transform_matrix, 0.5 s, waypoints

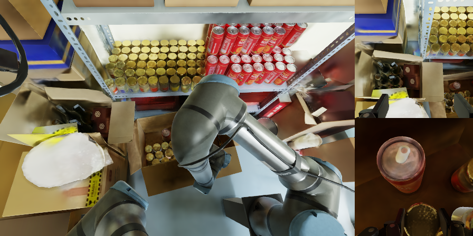R 419 -132 76, 38 -14 -91, -36 -93 0, 50. L 374 367 794, 49 2 -87, 2 -100 -1, 87. Camera 148 58 1026, 41 -8 -91, -9 -100 4
right matrix: 0.854 -0.357 0.380 0.419 -0.328 -0.934 -0.141 -0.132 0.405 -0.004 -0.914 0.076; gripper: 0.050
left matrix: 0.870 0.019 0.493 0.374 0.013 -1.000 0.017 0.367 0.493 -0.008 -0.870 0.794; gripper: 0.087

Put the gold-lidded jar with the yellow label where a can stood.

right matrix: 0.854 -0.357 0.379 0.426 -0.328 -0.934 -0.142 -0.125 0.404 -0.003 -0.915 0.084; gripper: 0.030
